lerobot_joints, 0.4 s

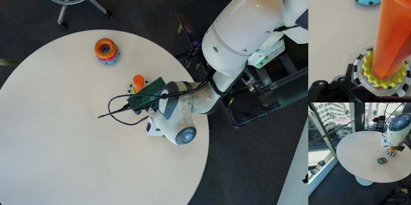R joints 11 18 5 -131 -60 126 -36, 512 -4 81, 14 -68 -72, -98 -18 -2, 83. Camera 568 238 1066, -8 -18 -98, -91 41 0
{"j1.pos": 11.0, "j2.pos": 18.3, "j3.pos": 4.6, "j4.pos": -130.6, "j5.pos": -60.2, "j6.pos": 126.0, "j7.pos": -36.4, "grip.pos": 95}

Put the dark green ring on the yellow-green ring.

{"j1.pos": 17.0, "j2.pos": 19.3, "j3.pos": 9.0, "j4.pos": -125.3, "j5.pos": -52.1, "j6.pos": 114.5, "j7.pos": -35.5, "grip.pos": 94}
